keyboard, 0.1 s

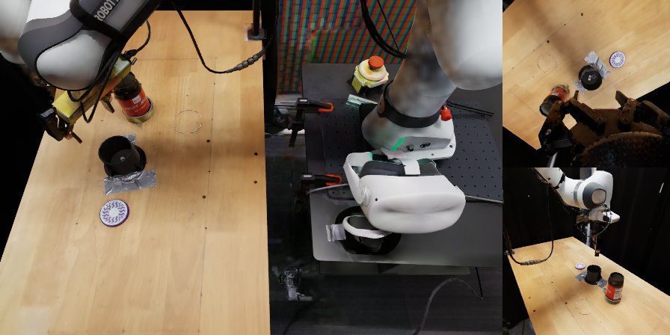R -326 557 383, 1 100 -1, -55 0 -83, 87. Camera 729, 0 89 45, 100 0 0

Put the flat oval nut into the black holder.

-
